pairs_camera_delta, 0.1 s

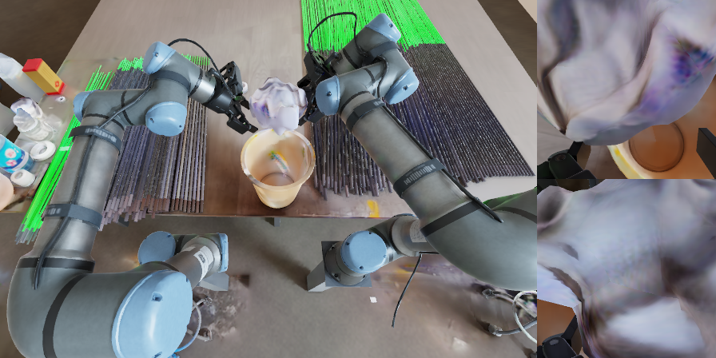R 79 -202 770, -62 46 64, -17 -87 46, 88. L -45 -182 763, 65 25 72, 17 87 -46, 87. Camera 1789, -2 -46 -89

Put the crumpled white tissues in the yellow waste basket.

R: position x=+9 y=+27 z=-47 rotation rx=-0.1 ry=+0.1 rz=-0.1 | L: position x=+9 y=+26 z=-46 rotation rx=+0.0 ry=+0.0 rz=+0.1
